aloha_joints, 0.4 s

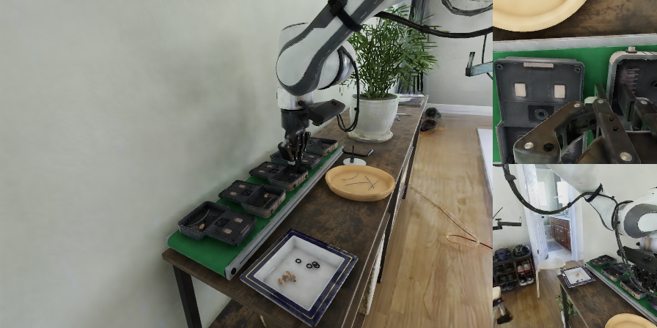R joints -9 40 -4 -92 3 134 -12, 675 -151 65, 0 0 -100, 7 100 0, 20. Camera 380 463 390, 55 -73 -42, -82 -57 -7
[-0.160, 0.704, -0.071, -1.612, 0.054, 2.335, -0.205, 0.23]

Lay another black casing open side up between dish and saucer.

[-0.156, 0.702, -0.075, -1.607, 0.051, 2.322, -0.199, 0.00]
